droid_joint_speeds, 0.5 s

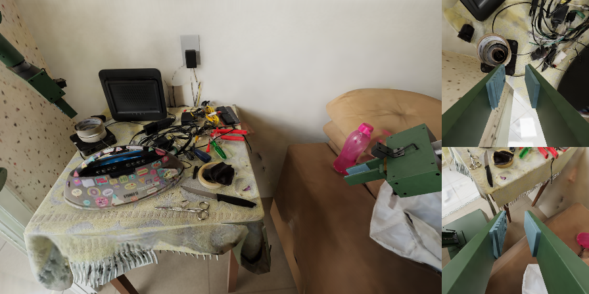R joints 150 -50 -96 -114 91 117 -3, 474 -306 145, 32 55 -77, 87 -50 0, 24. L joints -156 -65 110 -83 -50 121 11, 702 474 182, 25 -17 -95, -60 -80 -1, 28. Torso joints 568. Base. Head 0 40. Camera 135 1 509, 77 0 -64, 1 -100 0

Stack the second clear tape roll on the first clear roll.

done
